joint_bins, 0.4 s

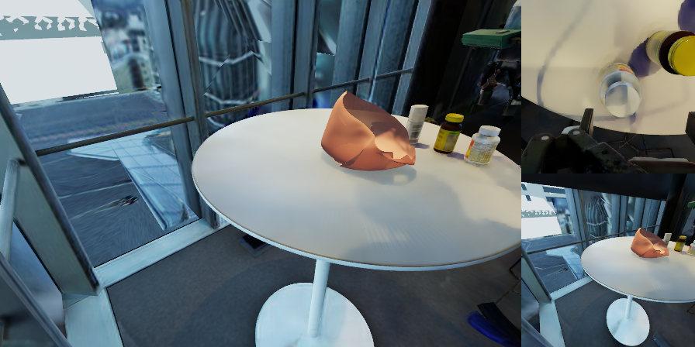R joints -17 11 -11 -124 3 134 98, 495 -261 137, 1 0 -100, 79 -62 1, 86. Camera 275 557 328, 74 -45 -50, -53 -85 -3

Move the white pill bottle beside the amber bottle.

127 126 129 130 127 124 128 249
